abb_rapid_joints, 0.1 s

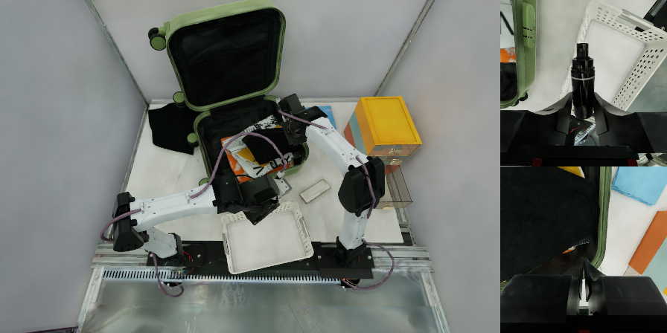R joints 27 109 101 -56 14 2, 399 -142 164, 49 -2 -87, 33 -92 20, 0. L joints -72 84 77 -56 -8 -14, 112 2 174, 26 -38 -89, -83 -55 -1, 35. Camera -161 2 956, 49 3 -87, 1 -100 -3
T_ROB_R: MoveAbsJ [26.7,108.9,101.5,-56.3,14.5,1.8], vmax, fine, tool0;
T_ROB_R: g_MoveTo 0.0;
T_ROB_L: MoveAbsJ [-72.1,84.4,76.7,-55.9,-8.0,-13.6], vmax, fine, tool0;
T_ROB_L: g_MoveTo 35.2;

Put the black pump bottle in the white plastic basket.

T_ROB_R: MoveAbsJ [27.1,109.4,101.7,-56.8,16.4,1.8], vmax, fine, tool0;
T_ROB_L: MoveAbsJ [-76.5,87.6,71.4,-47.0,-7.0,-12.8], vmax, fine, tool0;
T_ROB_L: g_MoveTo 0.0;
